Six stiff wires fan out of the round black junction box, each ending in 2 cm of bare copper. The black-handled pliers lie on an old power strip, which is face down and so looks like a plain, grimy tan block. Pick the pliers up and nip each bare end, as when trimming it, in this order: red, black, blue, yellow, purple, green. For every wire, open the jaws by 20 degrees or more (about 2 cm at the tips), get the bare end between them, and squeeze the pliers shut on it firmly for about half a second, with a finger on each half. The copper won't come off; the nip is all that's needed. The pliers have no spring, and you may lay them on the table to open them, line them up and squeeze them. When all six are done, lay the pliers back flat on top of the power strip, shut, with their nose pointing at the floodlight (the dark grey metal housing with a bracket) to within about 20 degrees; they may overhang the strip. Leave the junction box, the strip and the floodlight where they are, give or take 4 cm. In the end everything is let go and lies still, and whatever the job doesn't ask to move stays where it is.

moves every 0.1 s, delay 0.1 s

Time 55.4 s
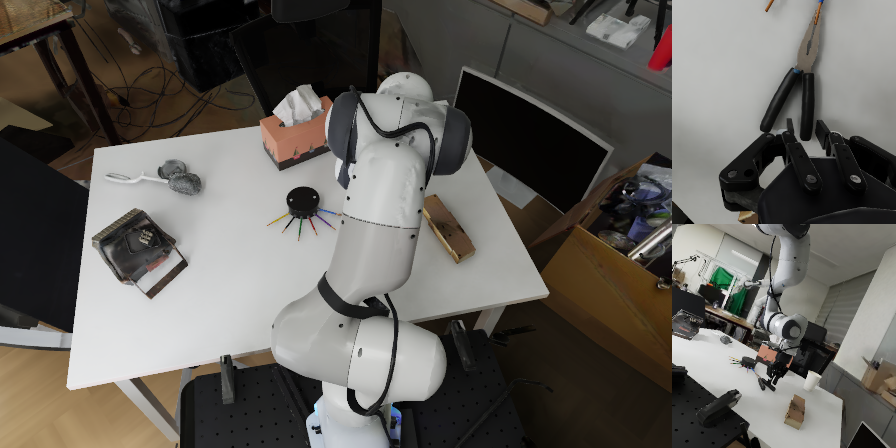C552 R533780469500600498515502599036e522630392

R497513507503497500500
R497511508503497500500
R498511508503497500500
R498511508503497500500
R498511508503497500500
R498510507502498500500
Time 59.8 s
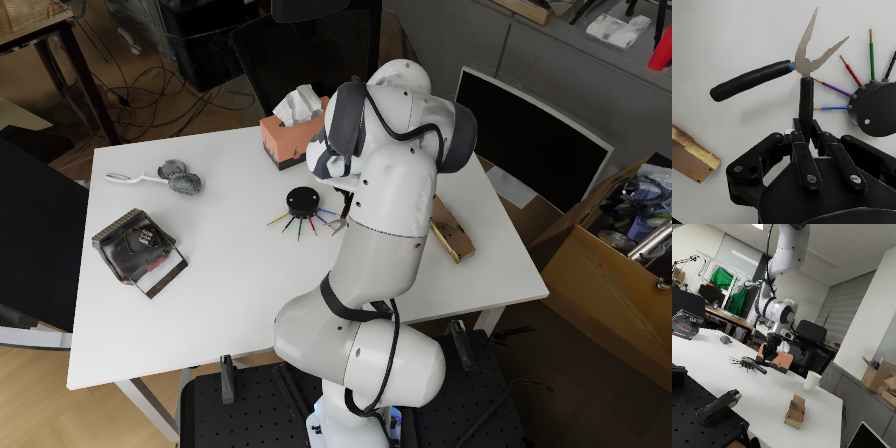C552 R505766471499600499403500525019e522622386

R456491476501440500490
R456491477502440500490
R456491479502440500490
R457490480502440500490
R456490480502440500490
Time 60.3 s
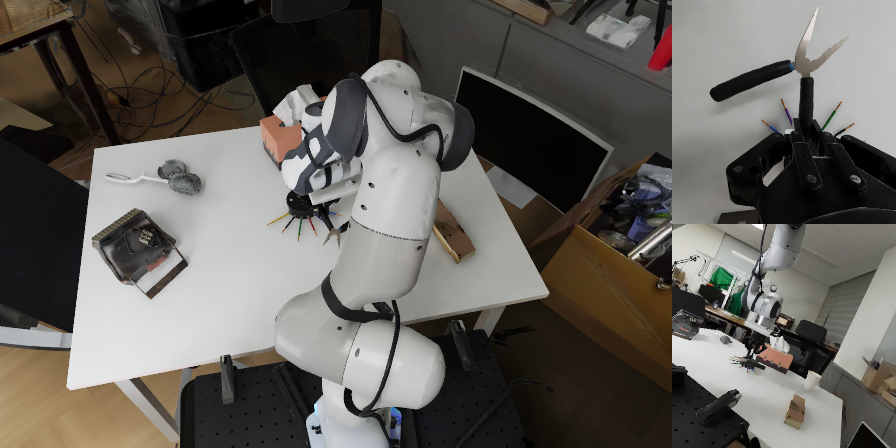C552 R486766462500600498413499450019e521621385

R456490481502440500490e495493495
R456491481502440500490e494495497
R456492481502440500490
R455493482502439499490
R453495483502439499490
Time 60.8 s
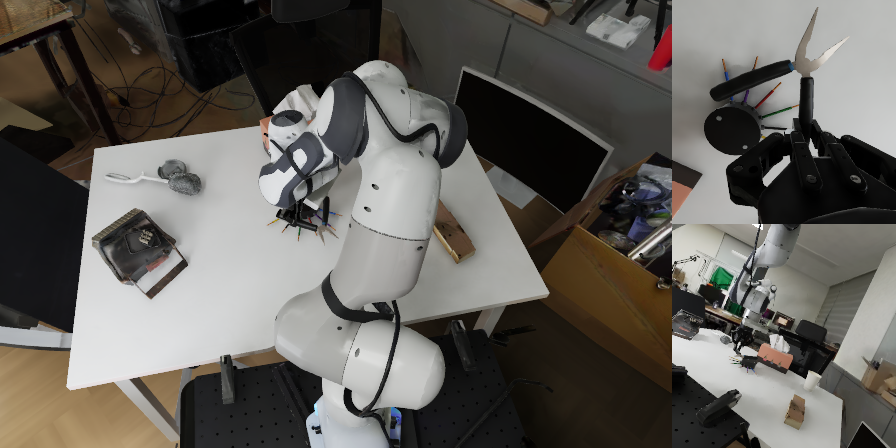C552 R468765453499600499472498404019e519620386

R452498484502440500490
R450501485501440500490
R450505486501440501490
R449508487501440501490
R448515490501441501490e486523519
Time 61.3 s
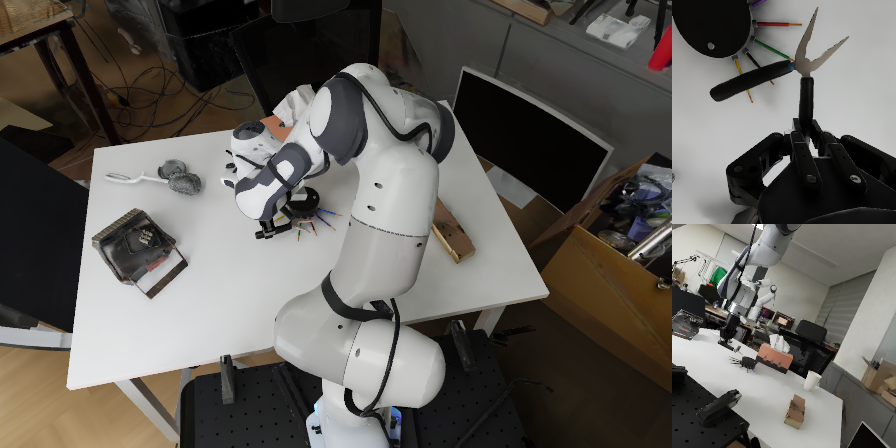C552 R451767443501600498547498412019e515623388

R447521492502441502490e483528522
R455530497502453502490
R465538501502464501490
R479535507502479501490
R488530512502489502490
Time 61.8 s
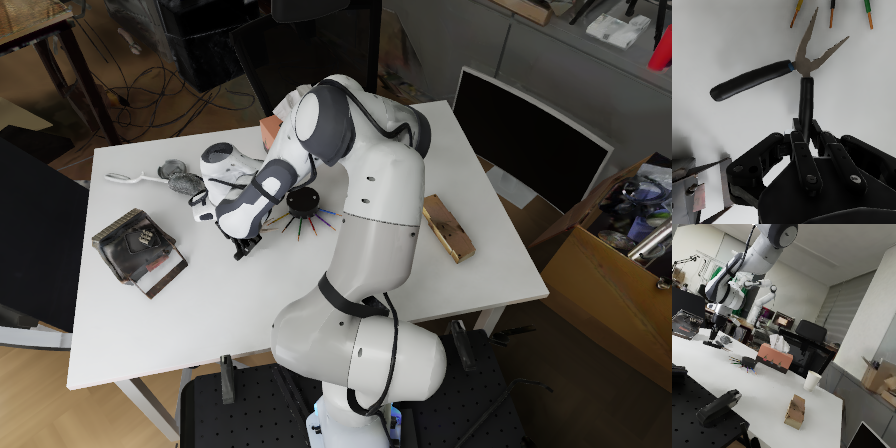C552 R437777437502600498587497451019e510631394

R492517514502495502490
R493507515502498503490
R492500515503499503490
R491497513503499502490
R492496512503499502490
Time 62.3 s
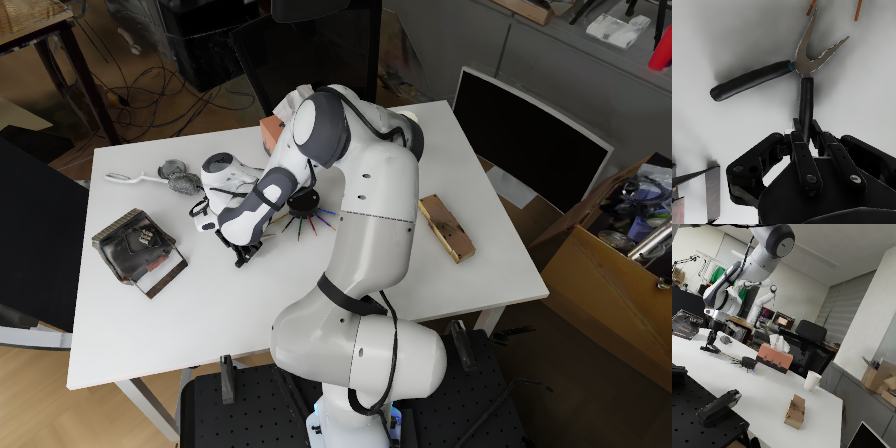C552 R437782437502600497589497454019e509636397

R492497511503499502490
R492497509503499502490
R493499506
R495500502
R497500500
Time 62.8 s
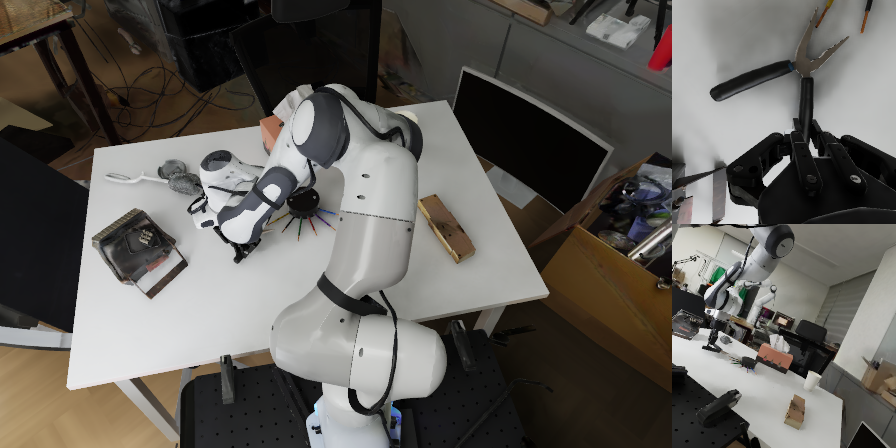C552 R436781441501600500590499456019e508636397

hold
hold
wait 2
R503500500500494500490
R506500500500488500490
R505506502499488500490
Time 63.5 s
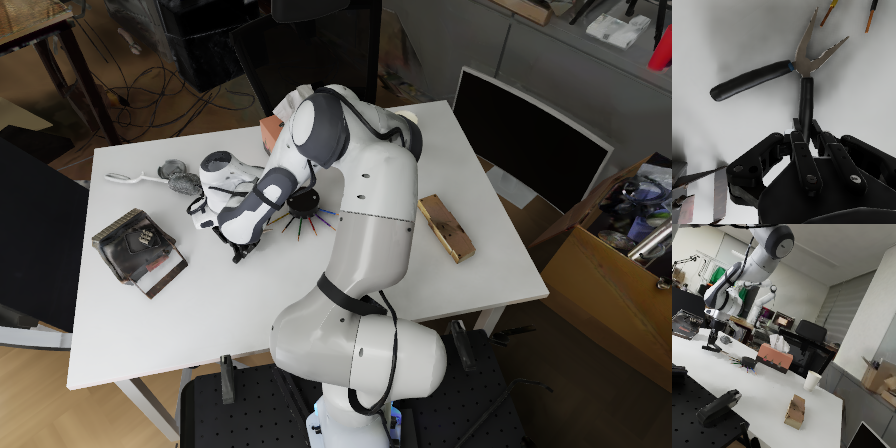C552 R435782441500600501591500459019e508637398

R503511503499491500490
R503509502499495500490
R503506500499496500490
R504503500499497500490
R505501500499497500490
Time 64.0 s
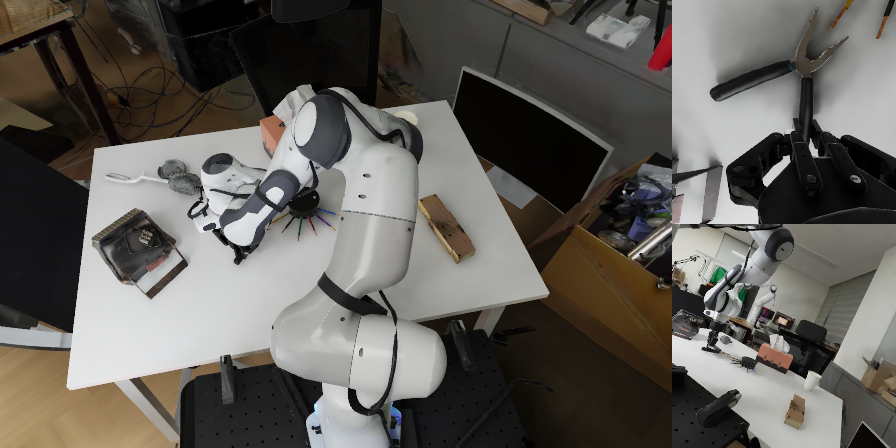C552 R435784441500600500593500464019e509639398

R505500501
R505500501
R504501500499498500516
R504501500499498500516
R504492499499498500516
R503484498499499500509
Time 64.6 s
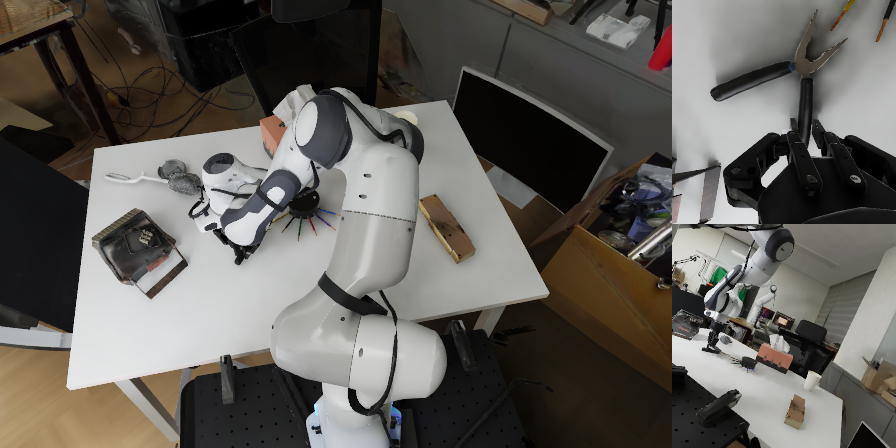C552 R436784442500600501594500465035e510638398

R502476497
R503472495
R506477501498509498519
R509483508498517497519
R510490515498526497535
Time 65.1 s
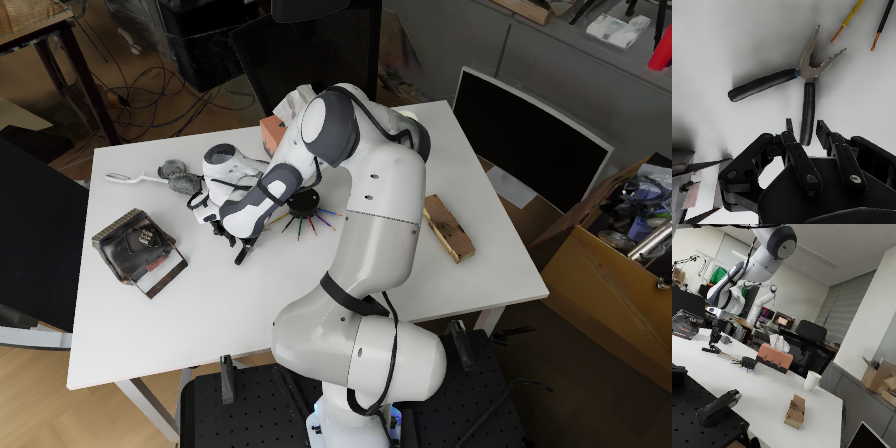C552 R435777445497600501592503461047e512637397

R510495521498532497525
R509500524498535497532
R508503526498537496522e482503502
R505506521498531497513e481504503
R501508516498525497500
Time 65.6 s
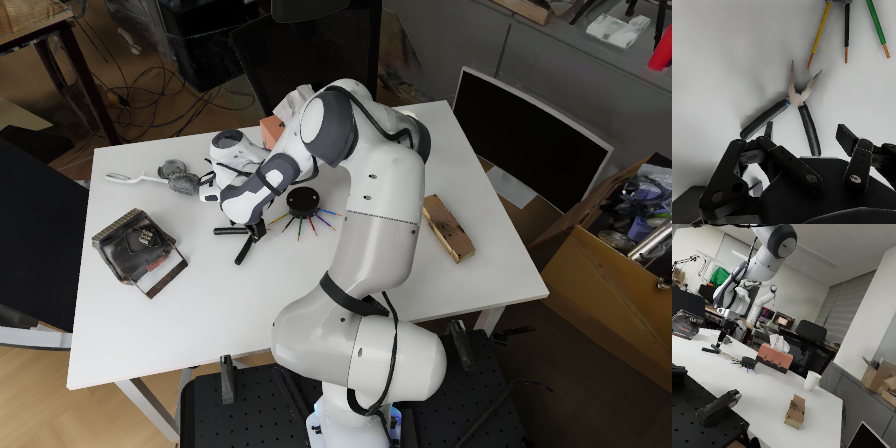C552 R438776454497600501571503430088e511637397

R499516509498516497500
R499523505498511497500
R499527502498507498500
R498527502498505498500
R497521499499504499500
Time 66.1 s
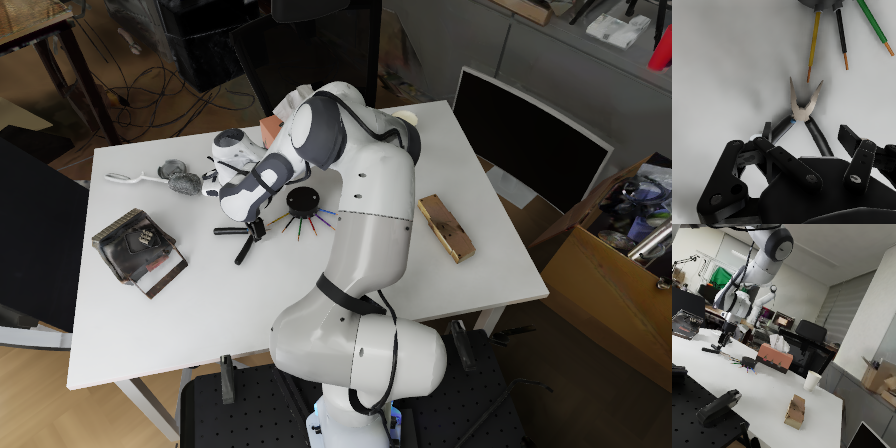C552 R439781457499600500563501423088e508640399

R496515497499504499500
R497509497500504499500
R497505498500503499500
R498503500501503499500
R498503500501503498500
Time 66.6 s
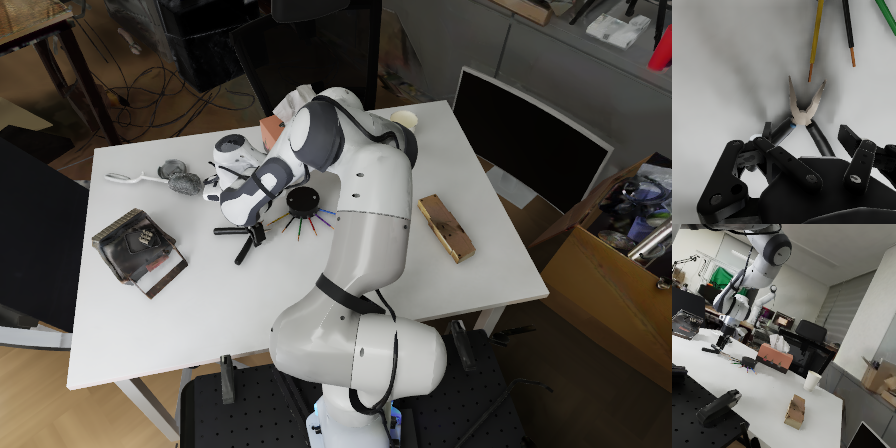C552 R438784456499600499563500422088e507643400

R498503500501503498500
R499503500501503498500
R499502500
hold
hold
hold
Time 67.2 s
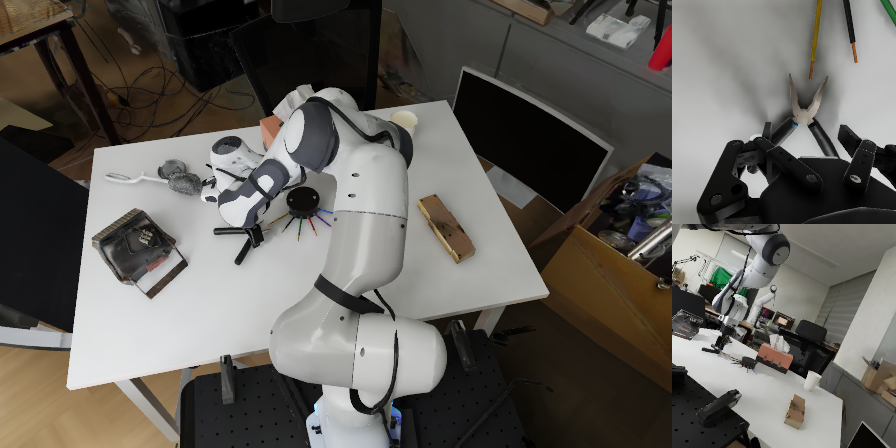C552 R437785456500600500561500421088e505643400

R502499500
R502499500
hold
hold
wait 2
R501498499500500500487
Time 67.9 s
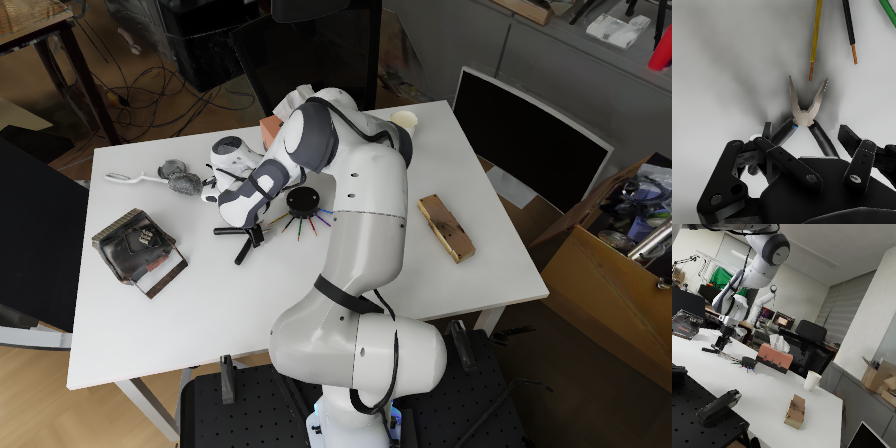C552 R438786457500600500561500420088e505643400

R501498499500500500487
R501498499500500500478
R501499498500500500488
R501499497499500500460
R501499497499500500460
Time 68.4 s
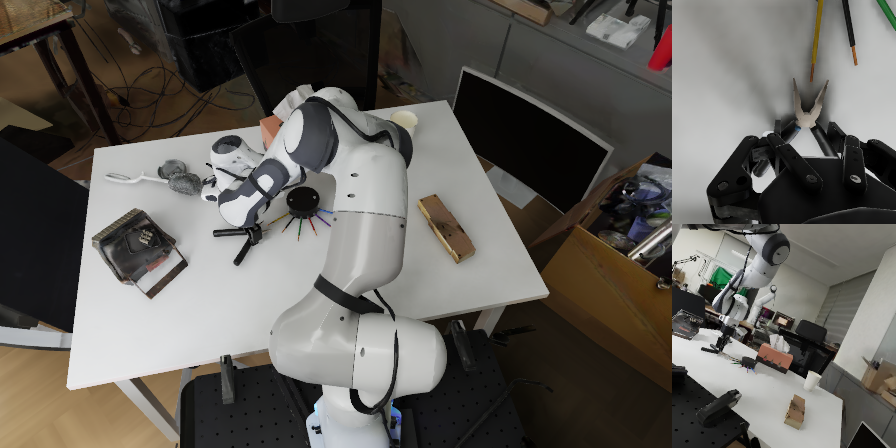C552 R438785457500600500561500420063e505643400

R500499497499500500460
R500499497499500500460
R500499498499500500460
R500499498499500500461
R500499498499500500461
